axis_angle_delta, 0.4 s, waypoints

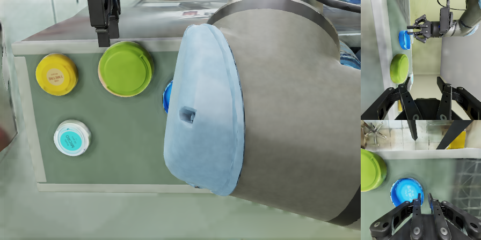R -474 -399 -96, 0 0 -100, 71 -71 -1, 24. L -492 -149 -29, -71 -71 0, 0 0 100, 75. Camera -188 -180 852, -34 -20 -92, 67 -74 -9

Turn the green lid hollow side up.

right position: 0.0 0.0 3.1; rotation: 0.77 -0.60 0.22 0.1; gripper: 2.4
left position: 0.0 0.0 0.0; rotation: 0.39 -0.92 -0.08 0.1; gripper: 7.4
